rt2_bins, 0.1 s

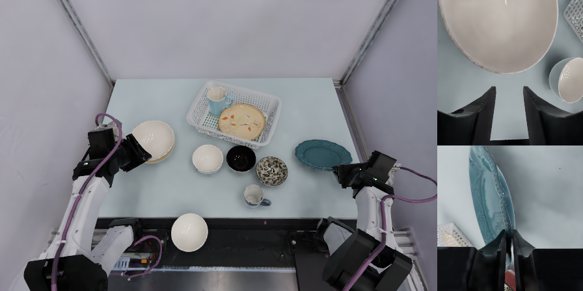R 237 -394 85, 62 -21 -76, -78 -13 -61, 8. L 257 292 143, 68 -12 -72, 28 -87 41, 36. Camera -119 13 856, 51 2 -86, 1 -100 -2

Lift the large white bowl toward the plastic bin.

0 129 131 138 128 128 130 255 132 133 128 130 128 127 148
